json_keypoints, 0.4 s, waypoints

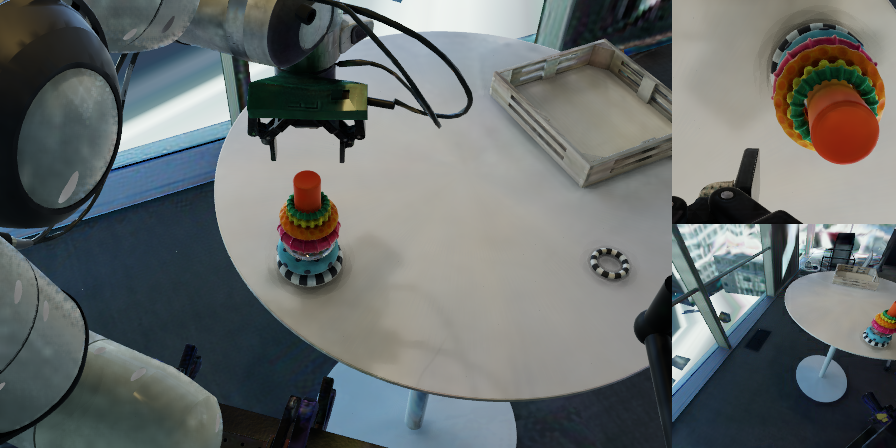R 450 -64 233, -1 -1 -100, -22 97 0, 88. Camera -210 -283 881, 64 17 -75, 27 -96 0
{"arm": {"points": [451.0, -63.5, 353.2, 461.6, -116.8, 233.4, 437.6, -11.9, 233.0]}}

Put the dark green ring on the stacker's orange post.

{"arm": {"points": [446.6, -61.8, 366.2, 457.8, -114.0, 246.2, 434.3, -9.5, 246.3]}}
